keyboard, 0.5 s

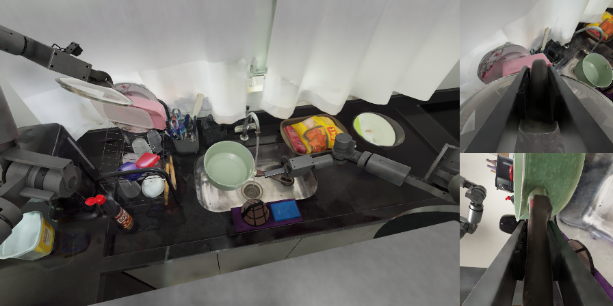R 157 754 485, -97 16 -17, 10 94 32, 17. L -378 358 570, 35 74 57, 85 0 -53, 16. Base. Head -11 52. Camera 892, 0 78 62, 100 0 0

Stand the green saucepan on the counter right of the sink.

R> x17 L> x16 B -1 -12 -1.2
